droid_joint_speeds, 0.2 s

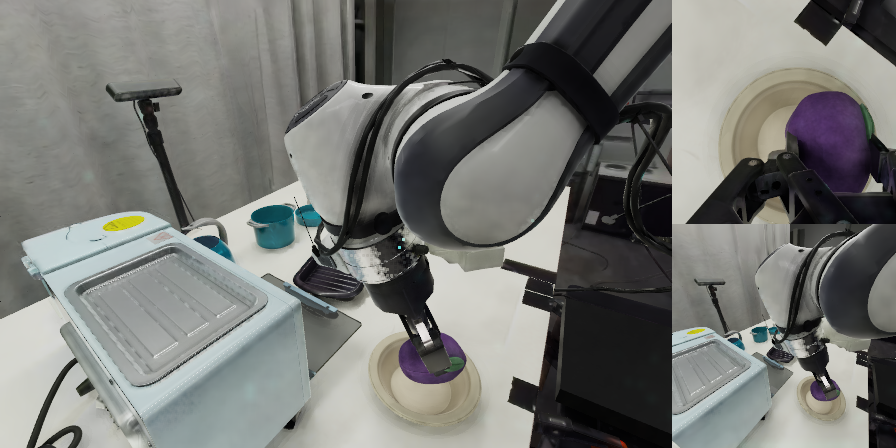R joints 34 10 -5 -134 -4 121 -8, 364 177 100, -31 -25 -92, -64 77 0, 50. Camera 291 499 452, 50 -73 -46, -83 -55 -3

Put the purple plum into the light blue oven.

[0.00, 0.02, 0.00, 0.00, 0.00, 0.01, 0.00, 0.90]
